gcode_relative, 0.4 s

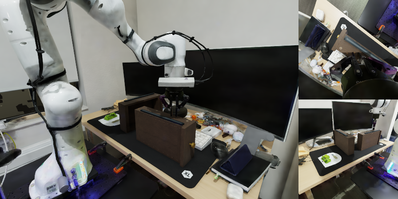R 389 -234 218, -2 0 -100, -51 86 1, 19. Camera -164 -589 488, 70 65 -29, 67 -74 -3

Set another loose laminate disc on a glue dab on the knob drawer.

G91 G1 X0.3 Y0.1 Z0.1 A0.0 B0.0 C0.0 S19.3
